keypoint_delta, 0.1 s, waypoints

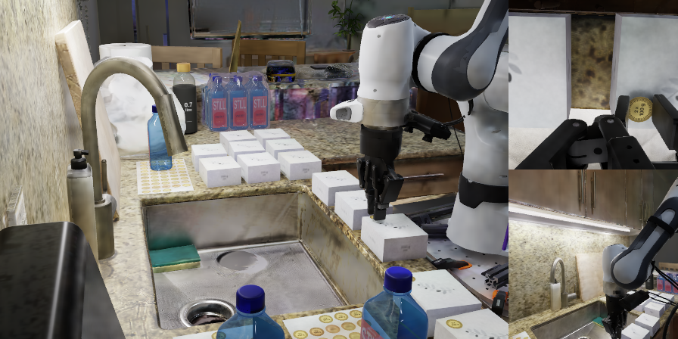R 226 397 937, 2 100 0, 26 -1 -97, 18. Camera 459, 0 32 95, 100 0 0

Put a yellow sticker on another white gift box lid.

R496501500504501491499501512
